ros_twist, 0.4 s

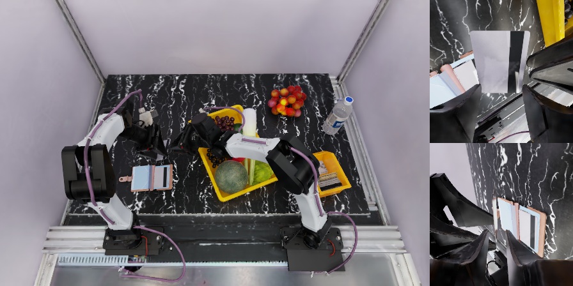R 306 179 113, 34 78 -53, -7 -54 -84, 20. L 285 231 102, 11 -55 -83, -11 -83 54, 52. Camera -172 14 963, 50 1 -86, 0 -100 -1

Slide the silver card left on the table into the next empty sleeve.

right_twist: {linear: {x: -0.001, y: 0.010, z: -0.005}, angular: {x: 0.01, y: -0.01, z: 0.01}}
right_gripper: {position: 0.017}
left_twist: {linear: {x: 0.000, y: 0.000, z: 0.000}, angular: {x: 0.00, y: 0.00, z: 0.00}}
left_gripper: {position: 0.046}
